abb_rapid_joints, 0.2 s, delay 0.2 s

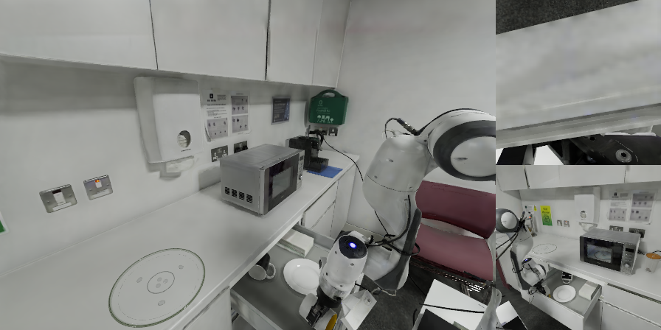R joints 29 23 -13 -148 -75 183 93, 371 177 -160, 18 -1 -98, 1 100 -1, 87. Camera 144 662 548, 74 -59 -32, -62 -78 0
MoveAbsJ [29.0,23.3,-12.9,-148.2,-74.7,182.7,92.9], vmax, fine, tool0;
g_MoveTo 87.2;

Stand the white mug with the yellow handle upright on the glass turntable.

MoveAbsJ [29.6,24.4,-13.6,-147.6,-75.3,183.6,93.8], vmax, fine, tool0;
g_MoveTo 87.4;
